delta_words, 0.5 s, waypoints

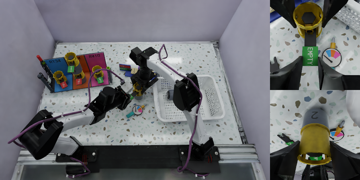R 26 877 501, -1 100 0, 70 1 -71, 56. L -37 873 437, 64 45 62, 69 0 -72, 31. Camera 967, 0 87 49, 100 0 0

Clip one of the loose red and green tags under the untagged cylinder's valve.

R right 0 tipaway 0 close 14 L right 7 down 5 away 6 tipnear 1 tipleft 1 close 16
